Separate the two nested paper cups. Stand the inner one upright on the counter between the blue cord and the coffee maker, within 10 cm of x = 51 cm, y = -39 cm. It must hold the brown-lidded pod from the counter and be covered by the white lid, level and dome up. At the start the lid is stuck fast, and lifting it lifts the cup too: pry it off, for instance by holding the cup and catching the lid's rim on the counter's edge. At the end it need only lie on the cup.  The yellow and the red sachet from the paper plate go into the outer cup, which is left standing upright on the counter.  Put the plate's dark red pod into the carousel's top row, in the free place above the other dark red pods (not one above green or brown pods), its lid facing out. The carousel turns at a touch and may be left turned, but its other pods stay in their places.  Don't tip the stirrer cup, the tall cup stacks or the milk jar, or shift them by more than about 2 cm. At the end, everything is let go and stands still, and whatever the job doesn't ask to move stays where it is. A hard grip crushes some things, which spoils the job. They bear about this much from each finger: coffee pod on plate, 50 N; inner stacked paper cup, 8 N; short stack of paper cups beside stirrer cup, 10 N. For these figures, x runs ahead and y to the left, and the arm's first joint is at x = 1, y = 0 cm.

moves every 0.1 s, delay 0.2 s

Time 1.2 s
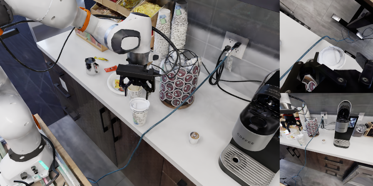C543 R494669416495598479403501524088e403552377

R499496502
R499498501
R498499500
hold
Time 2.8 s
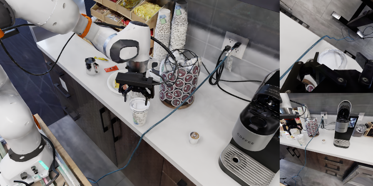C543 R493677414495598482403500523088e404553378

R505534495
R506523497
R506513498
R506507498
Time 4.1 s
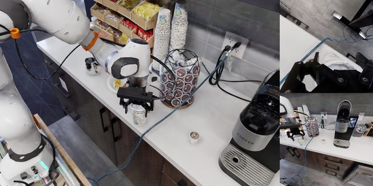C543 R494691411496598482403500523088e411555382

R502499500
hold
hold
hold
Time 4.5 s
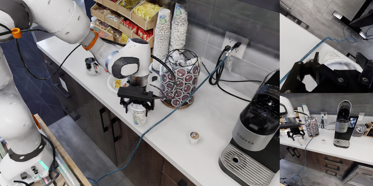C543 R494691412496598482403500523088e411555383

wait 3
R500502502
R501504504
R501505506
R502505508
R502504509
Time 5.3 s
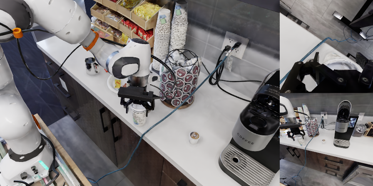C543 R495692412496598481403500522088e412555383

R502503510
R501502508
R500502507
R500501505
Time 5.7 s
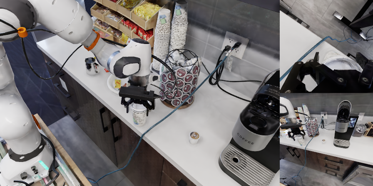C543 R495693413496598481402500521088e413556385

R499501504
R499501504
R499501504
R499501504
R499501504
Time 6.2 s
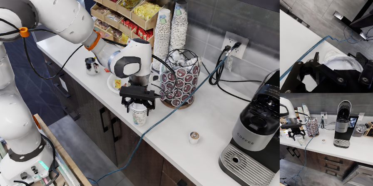C543 R496693414496598481402500521088e413556385

R499500503
R499500502
hold
hold
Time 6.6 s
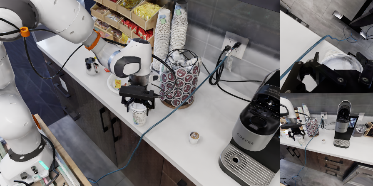C543 R495693415496598481403500523088e413556385

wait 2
R500500499500499500490
R500500499500499500490
R500500500500499500492
R500500499500499500493
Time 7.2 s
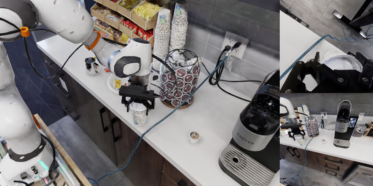C543 R495693415496598481403500523086e413556385

R500500499500499500493
hold
hold
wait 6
R500488500
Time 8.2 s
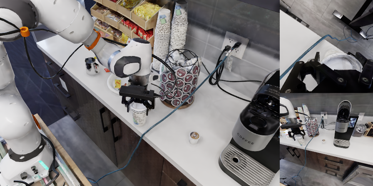C543 R495693415496598481403500522086e413556385

R499476500
R499454500
R498434499
R498421498
R497415498
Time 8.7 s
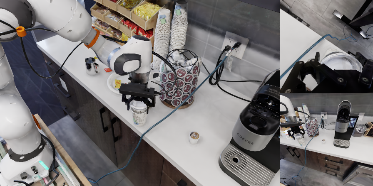C543 R496688415496598482403500522086e411555383

R505428489499502501490
R514442480498504501490
R533470464498508501490
R549492450498512501490
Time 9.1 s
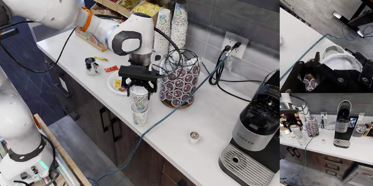C543 R497666415496599483403500523086e403552376

R560507441498514502490
R566514440498515502490
R569518446498516502490
R571519450499516502490
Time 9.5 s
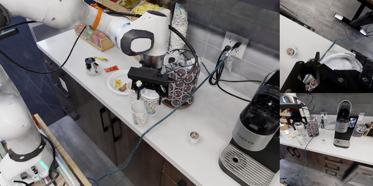C543 R509662400495599484406501534085e406553376

R563526460499514502490
R555532468499512502490
R539543481499507501490
R527550492499504501490
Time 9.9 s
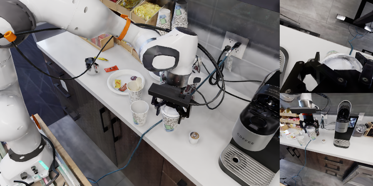C543 R527668383492598484412500548085e421558381

R516556499
R509559503
R507542504
R504524504
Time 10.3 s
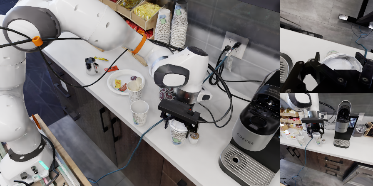C543 R534682378490598482415501552085e432565386

R503509504
R503499504
R503497505503501500490
R502498505
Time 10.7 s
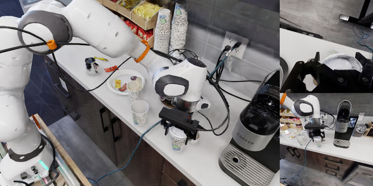C543 R534691378490598481415501552085e436568388

R501498504
R499499502
R498499501
R497499501
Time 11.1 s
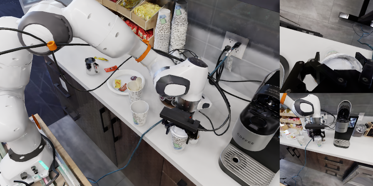C543 R536691379490598483415501553085e437568387

R497499501
R497499500
R497499500
R498499500
hold
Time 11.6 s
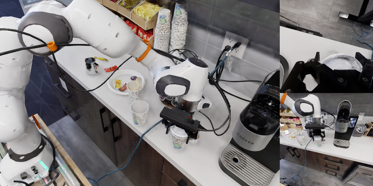C543 R535691379490598484415500553085e437568387

hold
hold
hold
hold
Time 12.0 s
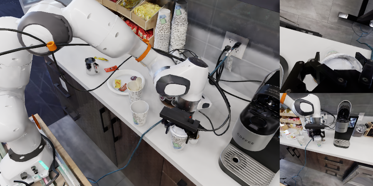C543 R535691379490598484415500553085e437568387

R502505500
R503510500500500498490
R501515500500500499490
R499520499500500500490
R498524498
R499525498499499500490
R499521496495499501490
R499517496492499503490
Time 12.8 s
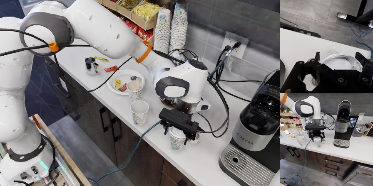C543 R534694380488598484415498553085e437569388

R500513495489499504490
R499514494486500506490
R499514493485500507490
R499514493484500508490
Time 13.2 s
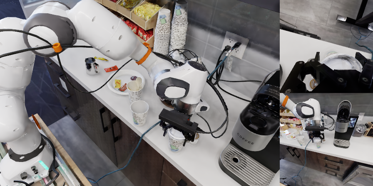C543 R533695379486597480415498552085e439570389

R499515493484500507490
R499516493485500507490
R497521496489500506490
R495525497492500505490
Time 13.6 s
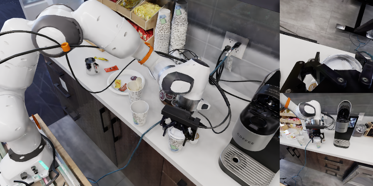C543 R532694378479593470415498552085e441573391

R492529499494500505490
R489533501496500506490
R486536504497499506490
R485539507498499507490
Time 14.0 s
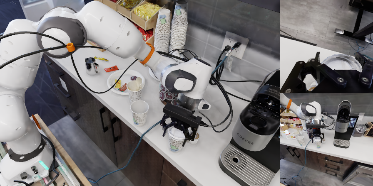C543 R531694377475591466415496552084e442575393

R482541509499498508490
R478543511500498509490
R476545512500498510490
R473548514501498510490
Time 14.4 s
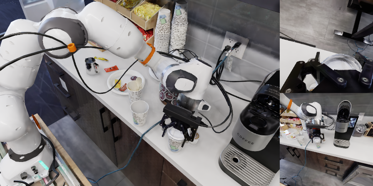C543 R531694377474590466415495552084e443576393

R474548513501498510490
R475548512501498509490
R475548511501498509490
R476548511501499509490
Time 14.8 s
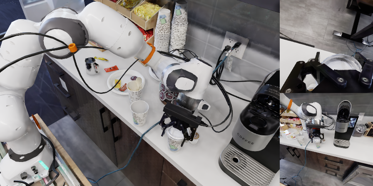C543 R530694378472590465415494552084e443576393

R476548511501499509490
R476548511501499508490
R476548511501499508490
R476548511501499508490
R474550513501499509490
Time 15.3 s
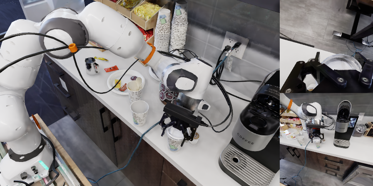C543 R530694378472590465415493552084e443576394

R472551514501499509490
R470553516502499509490
R468555517502499509490
R466556518502499509490
R464558520502499509490
R464558520502499509490
R464558520502499509490
R465558518502499509490
R465557517502499509490
R466556516502499509490
R466556516502499509490
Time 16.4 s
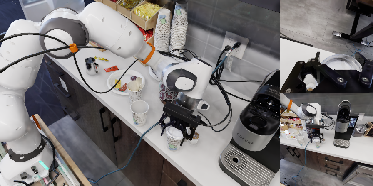C543 R529694379472589465414493551084e443576394

R466556516502499509490
R466556516502499509490
R466557516502499510490
R467558517503499510490
R467558517503499511490
R467559517504499512490
R467560517504499512490
R468561517504499513490
R468560517504499512490
R468561517503499512490
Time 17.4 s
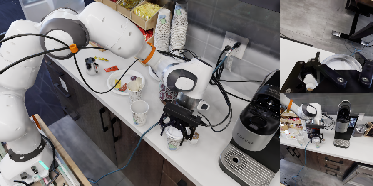C543 R529694379471589466414491551084e444576393

R468560517503499511490
R468560517503499511490
R468560517503499511490
R468560517503499511490
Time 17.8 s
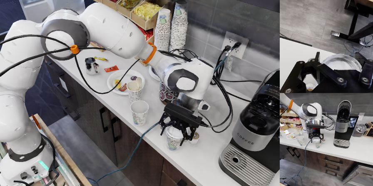C543 R529694379470589467415490551084e444577393

R468560517503499511490
R468560517503499511490
R468561517503499511490
R468561517504499512490
R468561518504499513490
R468561518505499513490
R468561518505499513490
R467561518505499513490
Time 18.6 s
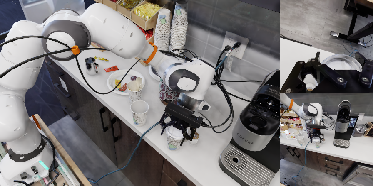C543 R529694379469589467415489551084e445577393

R467561518504500513490
R467561518503500512490
R468562517503499511490
R468562517503499511490
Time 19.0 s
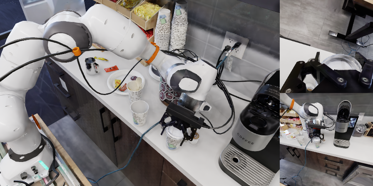C543 R529694379467589469415486551084e445578393

R468562517503499511490
R468562517503499511490
R468562517503499510490
R468562517503500510490
R468562517503500510490
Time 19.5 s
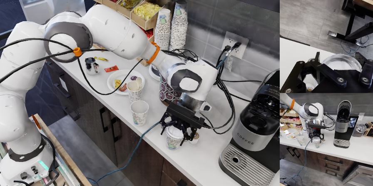C543 R529694379466589469415485550084e446578393

R468561517503500511490
R468561517504500512490
R468561518504499512490
R468561517505499513490
R468561518505499513490
R468561518505500513490
R469561517504500512490
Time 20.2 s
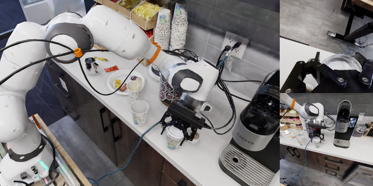C543 R529694379464588470415483550084e446579393

R469561517503500511490
R500500500500500500490
R500500500500500500490
R497505500
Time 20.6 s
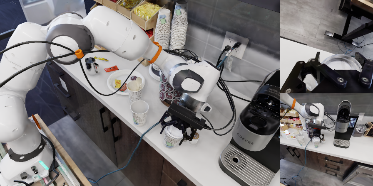C543 R528693380463588471415481550084e447579392

R497507500
R498507499
R499507499
R499506499
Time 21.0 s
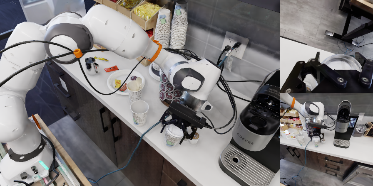C543 R528692380463588472415480550084e446579392

R500505499
R501503500
R502501500
R502500500
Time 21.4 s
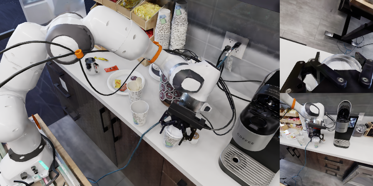C543 R528694380462588471416480550084e447579392

R502500500
R502497500
R502493500
R502490500
R502486500
R501487500
R501488500
R500491499
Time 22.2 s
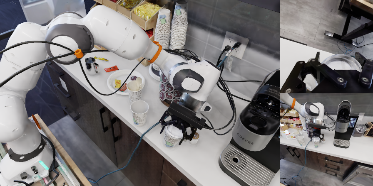C543 R528693380462588471415480550084e447579392

R499493499
R499493499
R499493499
R499494499
R498494498
R499496498
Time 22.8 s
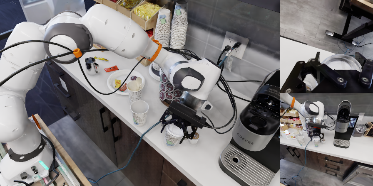C543 R529692380463589472415481550084e446578392

R499498498
hold
hold
R501500498
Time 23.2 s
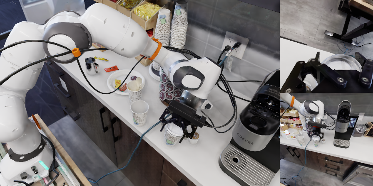C543 R528690380462588472416480550084e446578392

hold
hold
hold
hold
hold
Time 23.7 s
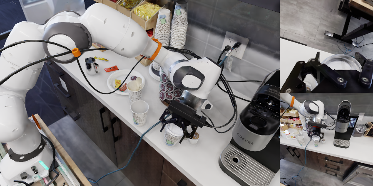C543 R528690380462588471416480550084e446578392

R506501498498501496490
R512502495495501492490
R517503493494502488490
R519504494493502486490
R517505494493502485490
R515506493493502485490
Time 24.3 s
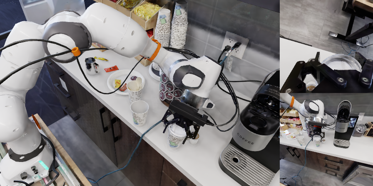C543 R532690378468589467415488551084e445578392

R503511498496501491490
R491516502500500497490
R487518503
R488520503
